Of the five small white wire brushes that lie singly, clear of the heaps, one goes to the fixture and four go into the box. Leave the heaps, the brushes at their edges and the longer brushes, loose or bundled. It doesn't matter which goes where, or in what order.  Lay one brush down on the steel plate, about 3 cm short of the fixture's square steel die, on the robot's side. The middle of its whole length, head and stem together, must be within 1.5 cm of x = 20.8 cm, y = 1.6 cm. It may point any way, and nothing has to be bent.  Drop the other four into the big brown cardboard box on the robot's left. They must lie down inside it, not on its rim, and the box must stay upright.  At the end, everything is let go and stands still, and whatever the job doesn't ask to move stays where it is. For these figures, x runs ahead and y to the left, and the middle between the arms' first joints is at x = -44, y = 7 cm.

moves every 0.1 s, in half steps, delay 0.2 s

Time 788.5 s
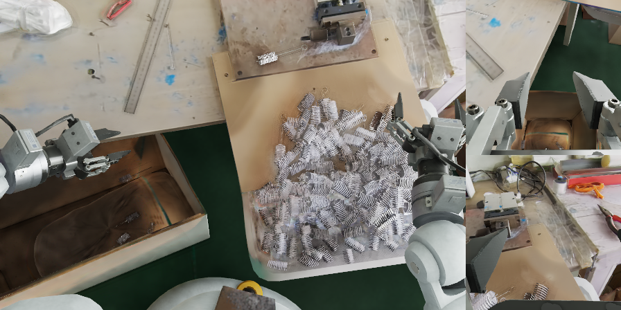C575 R583729342512528595599500488099e608738192 L450753330565567537549500413043e361665234

L597490585502512502500
L597492583500512504500
L595496585500512504500
L594498589502510502500
L592508587500508502500
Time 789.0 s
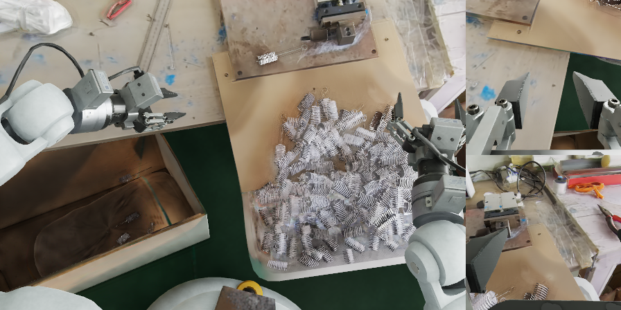C575 R583729342512528595599500488099e608738192 L479752351567569527537501407043e366686269

L591510585498508502500
L582514576498506502500e572548596
L569518572500504502500e568536578
L551520554
L535518542500502500500
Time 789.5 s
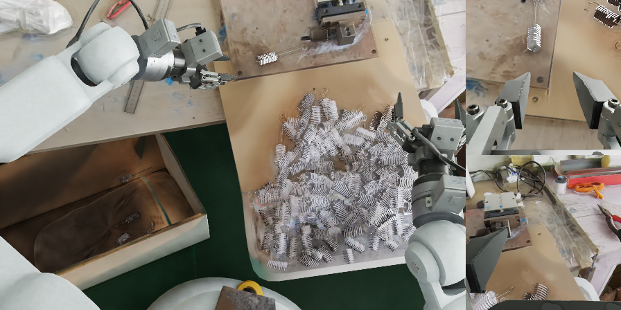C575 R583729342512528595599500488099e608738192 L500755367568570522530501405043e379698292

L520514528
L512508517
L503502510e505480509
L502500504e501480508
L497498504
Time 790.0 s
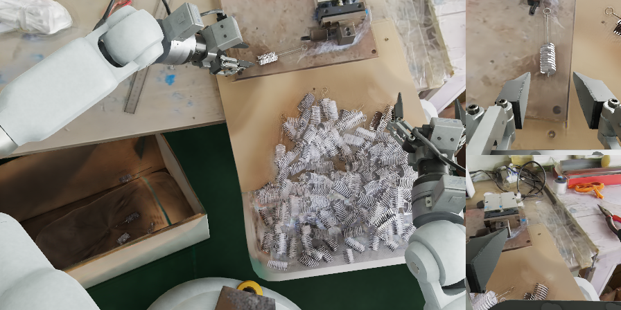C575 R583729342512528595599500488099e608738192 L506759373568570521529500404043e387700299

hold
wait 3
L511512505500500500494
L523524507500500500494
L533538506500500500495
L535544508
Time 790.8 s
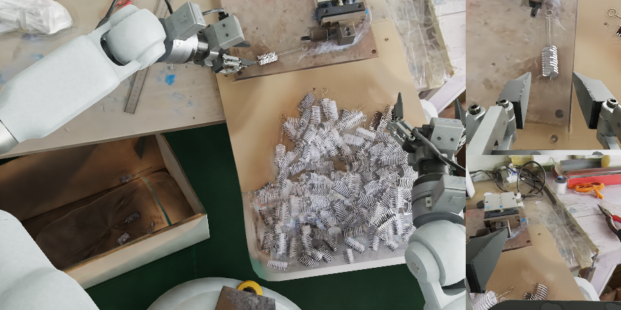C575 R583729342512528595599500488099e608738192 L508760374568570521529501404039e388699302

L531540508e529498525
L523530507e523488523
L511518509
L509512505
L504506503
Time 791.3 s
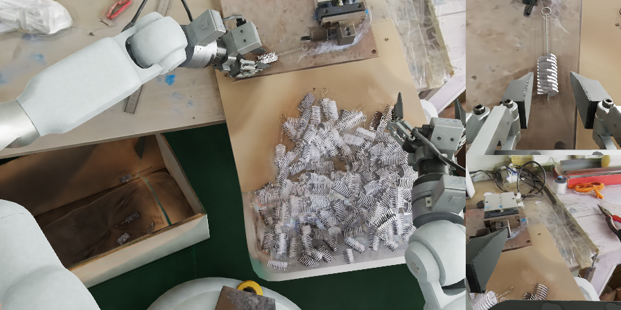C575 R583729342512528595599500488099e608738192 L515768376568570522530501404037e394700306

L502504500
hold
hold
hold
L502502498498502500463
L502502500498502500463
